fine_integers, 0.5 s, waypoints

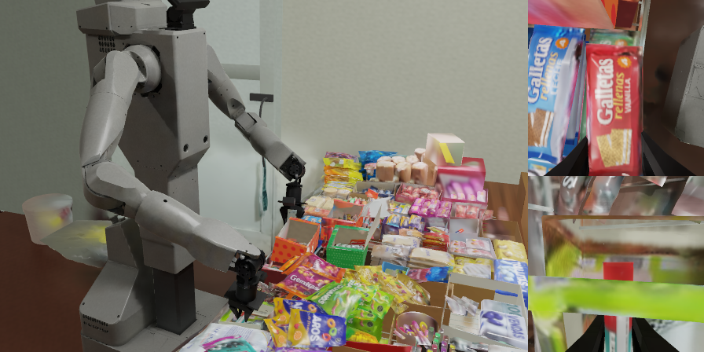R 540 -372 30, -21 16 -96, 98 10 -19, 20. L 442 145 75, 12 -41 -91, -96 -26 -1, 38. Base. Camera 1213 -1496 933, -45 83 -34, 88 47 0
54035,-37184,2959,-19490,-21164,353,2034,44205,14482,7482,22543,-17249,5067,3794,0,0,0

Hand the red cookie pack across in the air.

54236,-36664,2766,-19484,-21094,80,3534,43565,14567,9822,22553,-17182,4918,3387,0,7,3
